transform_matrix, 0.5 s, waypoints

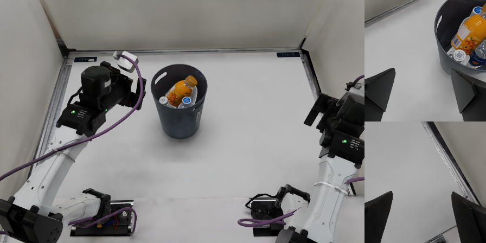R 215 -417 258, 74 -39 -54, -47 -88 -1, 85. L 323 182 303, 85 -36 -40, -43 -90 -11, 85. Camera -198 19 960, 51 1 -86, -1 -100 -2
right matrix: 0.474 -0.473 0.743 0.215 -0.261 -0.881 -0.395 -0.417 0.841 -0.007 -0.541 0.258; gripper: 0.085
left matrix: 0.318 -0.429 0.845 0.323 -0.265 -0.896 -0.355 0.182 0.910 -0.111 -0.399 0.303; gripper: 0.085

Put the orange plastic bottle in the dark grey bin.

right matrix: 0.474 -0.473 0.743 0.214 -0.261 -0.881 -0.395 -0.418 0.841 -0.007 -0.541 0.257; gripper: 0.086
left matrix: 0.312 -0.429 0.848 0.326 -0.256 -0.897 -0.360 0.181 0.915 -0.104 -0.390 0.304; gripper: 0.086
